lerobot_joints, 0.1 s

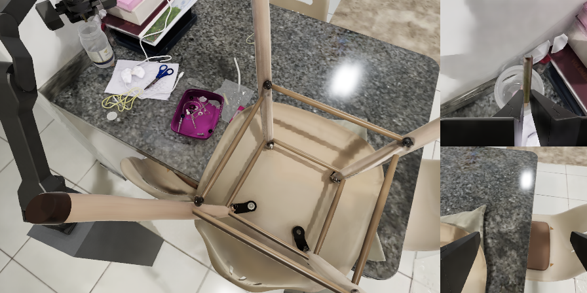R joints 1 69 74 -46 0 0, 348 -391 277, 76 2 -65, 2 -100 0, 86. L joints 14 125 126 -62 -22 -36, 493 591 183, 34 47 -82, 82 -57 1, 5. Camera 21 -10 648, 43 17 -89, 36 -93 0
{"right_j1.pos": 1.3, "right_j2.pos": 69.4, "right_j3.pos": 74.2, "right_j4.pos": -45.6, "right_j5.pos": 0.0, "right_j6.pos": 0.0, "right_grip.pos": 100, "left_j1.pos": 14.3, "left_j2.pos": 125.1, "left_j3.pos": 126.0, "left_j4.pos": -62.2, "left_j5.pos": -21.7, "left_j6.pos": -35.6, "left_grip.pos": 6}

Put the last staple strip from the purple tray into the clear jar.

{"right_j1.pos": 1.3, "right_j2.pos": 69.4, "right_j3.pos": 74.2, "right_j4.pos": -45.6, "right_j5.pos": 0.0, "right_j6.pos": 0.0, "right_grip.pos": 100, "left_j1.pos": 14.5, "left_j2.pos": 124.5, "left_j3.pos": 119.4, "left_j4.pos": -56.1, "left_j5.pos": -21.7, "left_j6.pos": -35.8, "left_grip.pos": 1}
